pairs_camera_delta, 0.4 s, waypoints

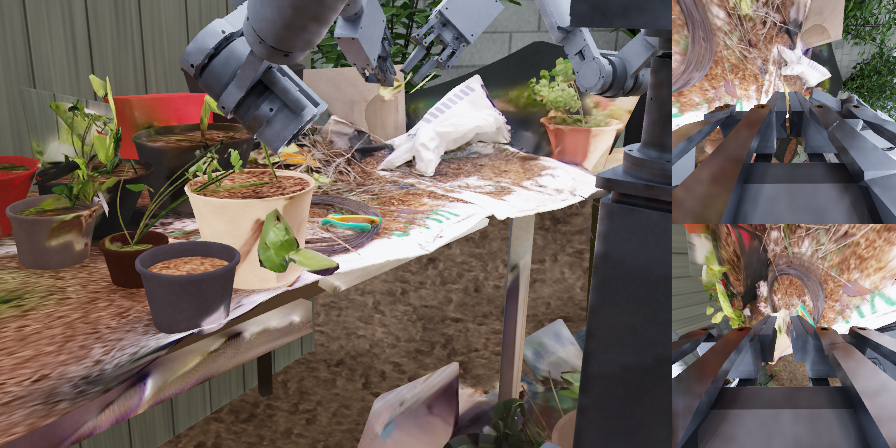R 145 -286 1330, -66 75 -6, 72 66 23, 15. L 90 -262 1258, 33 30 90, 23 -95 23, 3. Camera 399, 0 -95 -30

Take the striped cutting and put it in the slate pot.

R: position x=+32 y=-36 z=+3 rotation rx=-0.2 ry=+0.0 rz=-0.1 grip=+26 | L: position x=+0 y=+0 z=+0 rotation rx=+0.0 ry=+0.0 rz=+0.0 grip=-3
